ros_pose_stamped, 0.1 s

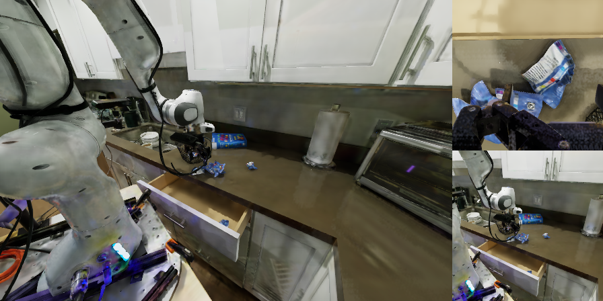R 391 123 62, 0 0 -100, -24 97 0, 88. Camera 50 -421 448, 63 63 -45, 71 -70 1
pose: {position: {x: 0.3906, y: 0.1228, z: 0.0620}, orientation: {x: 0.123, y: -0.992, z: -0.002, w: 0.002}}
gripper: {position: 0.0878}

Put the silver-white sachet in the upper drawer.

pose: {position: {x: 0.3906, y: 0.1226, z: 0.0531}, orientation: {x: 0.123, y: -0.992, z: -0.002, w: 0.002}}
gripper: {position: 0.0774}
